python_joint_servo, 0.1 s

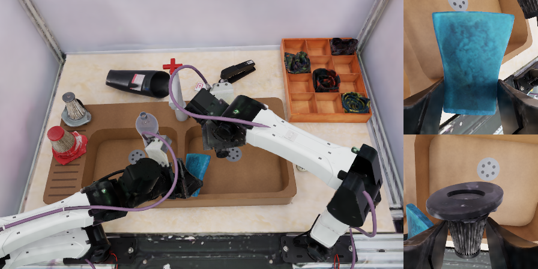R joints 55 93 89 -63 23 43, 245 -43 199, 51 7 -86, 11 -99 -1, 46. L joints -61 52 29 -8 -11 -50, 154 41 145, 57 -64 -51, -31 -74 59, 60. Camera -167 -31 964, 49 4 -87, 0 -100 -5
right.servo_j([0.952, 1.630, 1.561, -1.099, 0.406, 0.753])
right.gripper.move(0.046)
left.servo_j([-1.058, 0.908, 0.507, -0.146, -0.191, -0.868])
left.gripper.move(0.060)

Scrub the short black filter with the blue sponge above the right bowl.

right.servo_j([0.941, 1.657, 1.596, -1.127, 0.344, 0.832])
right.gripper.move(0.001)
left.servo_j([-1.019, 0.859, 0.527, -0.314, -0.148, -0.822])
left.gripper.move(0.019)
